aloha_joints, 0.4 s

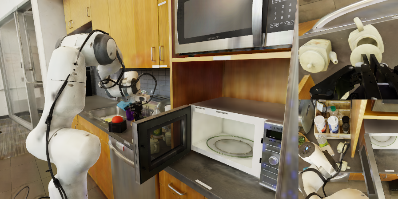R joints 16 12 7 -116 -10 131 55, 558 214 118, 8 -8 -99, 44 90 -4, 10. Camera -231 -559 504, 74 65 -19, 65 -76 -4
[0.277, 0.214, 0.128, -2.031, -0.183, 2.279, 0.961, 0.11]

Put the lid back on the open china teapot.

[0.271, 0.192, 0.136, -2.065, -0.150, 2.314, 0.947, 0.00]
